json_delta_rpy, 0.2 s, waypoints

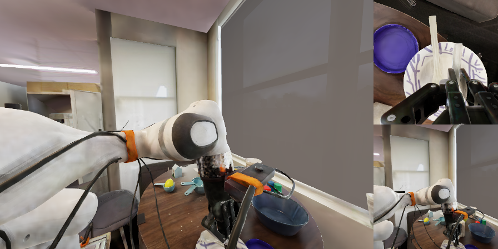R 417 -266 97, 7 -23 -97, -98 -22 -2, 11. Camera 215 -456 400, 44 90 -6, 90 -44 -2

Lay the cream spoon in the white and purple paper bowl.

{"arm": {"position": {"x": -1.1, "y": -13.9, "z": 1.0}, "rotation": {"roll": -0.6, "pitch": 0.9, "yaw": 2.5}, "grip": 0.00}}
